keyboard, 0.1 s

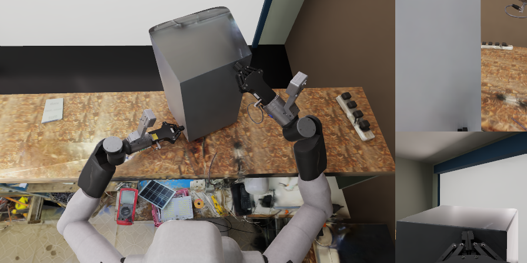R 118 488 451, -71 -31 63, 66 0 75, 0. L -54 763 394, 82 32 48, 51 0 -86, 0. Camera 1207, 1 90 45, 100 -1 0

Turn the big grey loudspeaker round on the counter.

R> d4 w4 L> d6
